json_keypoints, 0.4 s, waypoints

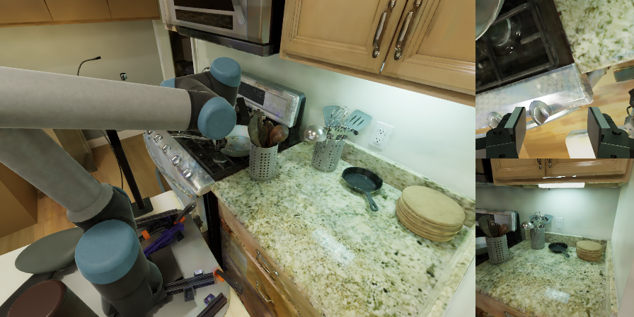R 399 188 258, 9 39 -92, -35 -85 -39, 45. Camera 72 -381 664, 47 65 -59, 81 -59 0
{"arm": {"points": [388.0, 141.9, 368.4, 410.0, 215.9, 270.9, 387.4, 160.6, 245.5]}}

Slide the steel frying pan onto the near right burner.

{"arm": {"points": [464.8, 269.3, 296.6, 501.2, 350.1, 209.3, 472.4, 301.7, 176.8]}}
